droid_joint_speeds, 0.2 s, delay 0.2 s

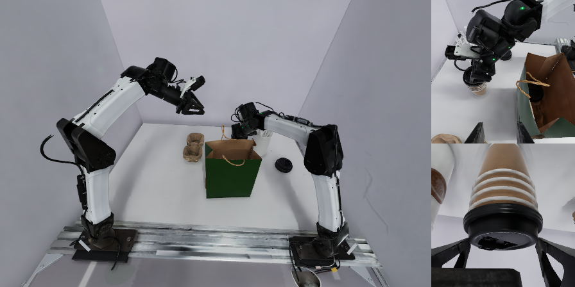R joints 32 124 109 -36 12 13, 500 -121 167, 63 16 -76, -26 97 -1, 77. L joints -28 114 133 -64 45 34, 365 73 380, 11 -85 -51, -99 -14 1, 30. Camera -177 12 696, 74 0 -67, 3 -100 3

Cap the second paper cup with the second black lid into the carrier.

[0.00, 0.00, 0.00, -0.01, 0.00, 0.00, 0.19, 0.00, 0.00, 0.00, 0.00, 0.00, 0.00, 0.68]
